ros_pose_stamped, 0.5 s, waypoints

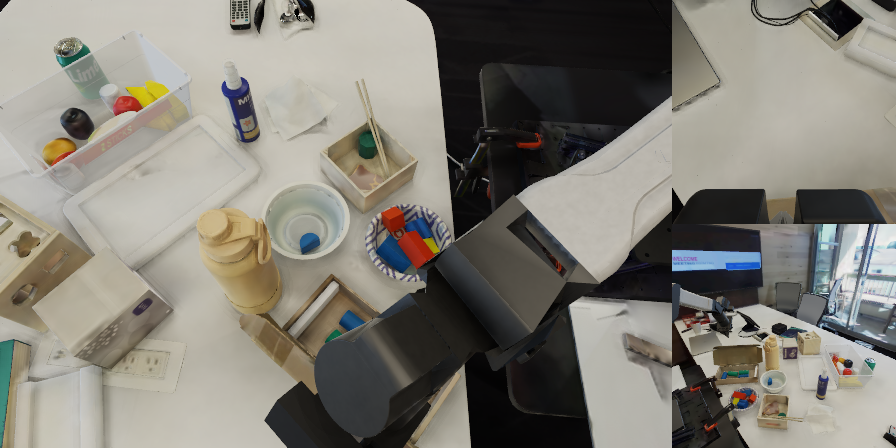R 399 320 243, 38 46 -80, 75 -66 -2, 0. Camera 424 341 723, 3 -45 -89, -100 -7 0
pose: {position: {x: 0.3994, y: 0.3205, z: 0.2429}, orientation: {x: -0.864, y: -0.390, z: -0.286, w: 0.140}}
gripper: {position: 0.0000}

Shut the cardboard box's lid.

pose: {position: {x: 0.4282, y: 0.3332, z: 0.1806}, orientation: {x: -0.892, y: -0.360, z: -0.254, w: 0.097}}
